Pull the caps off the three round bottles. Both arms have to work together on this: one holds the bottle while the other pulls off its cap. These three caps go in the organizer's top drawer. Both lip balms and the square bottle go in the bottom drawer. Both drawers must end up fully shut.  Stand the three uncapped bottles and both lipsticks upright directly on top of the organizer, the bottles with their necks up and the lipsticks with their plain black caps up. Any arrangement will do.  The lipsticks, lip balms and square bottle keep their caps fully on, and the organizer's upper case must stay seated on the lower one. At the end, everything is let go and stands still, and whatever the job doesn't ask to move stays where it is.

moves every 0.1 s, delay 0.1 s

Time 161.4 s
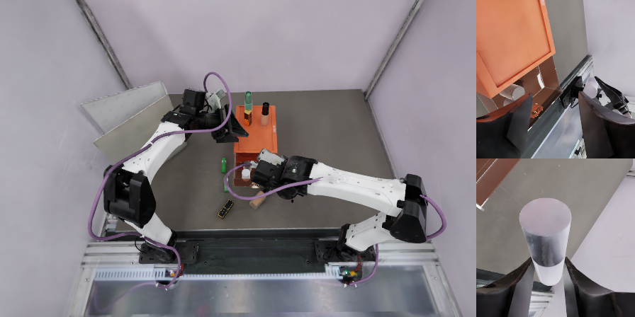C559 R538682349524573564546433559030 L497676378583550525555418483052

R466473514526497493490 L504483477482510489500
R466472514528497492490 L503483473480511488500
R471469513531496490490 L504481468477512487500
R476469511532495489490 L505480465476513487500
R488473510527497492490 L505479461476513487500
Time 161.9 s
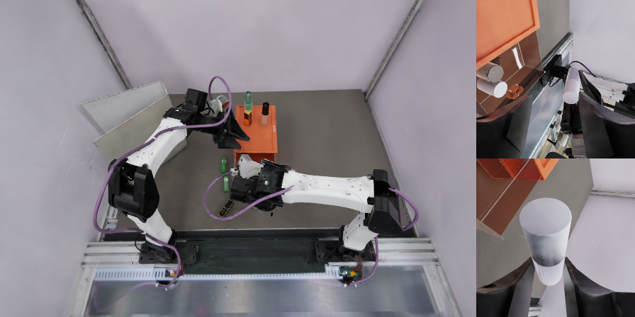C559 R525677350525554580533417545030 L499675369589546505546411499052

R494476510521499496490 L505478461478512487500
R496481509515500499490 L505479464481511488500
R497485508512500499490 L504481468484509490500
R496488507510500499490 L503485469486509491500
R496489506510500499490 L502487472487508493500
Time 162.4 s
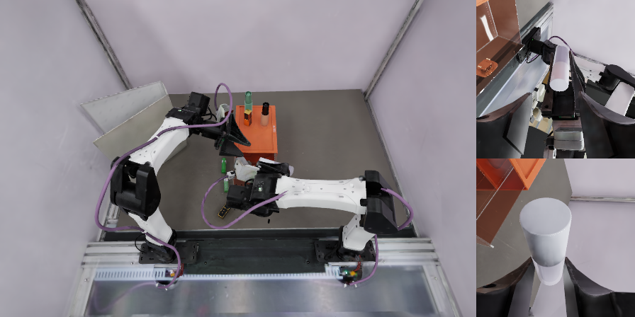C559 R525674351525544586530412536030 L500672360592537489539409514052

R496490505508500499490 L501487475489507493500
R496492504507500500490 L501487477490506493500
R497494503505500500490 L501488478491506493500
R497494502503500501490 L501487478492505494500
R498496501 L500485479493505493500
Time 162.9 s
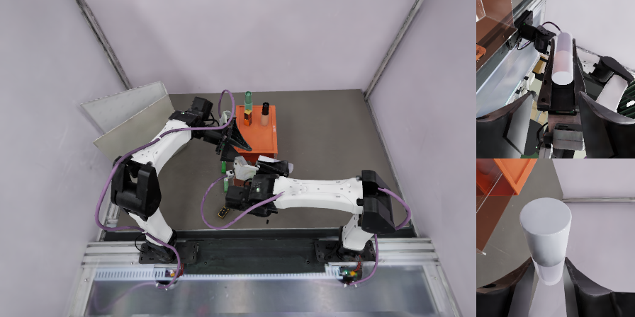C559 R524672352526538589529409530030 L501672355592534482537409521052

R498498500 L500485482494505494500
L499483485497504494500
L499482487499504494500
L499483488499503494500
L499483488499503494500
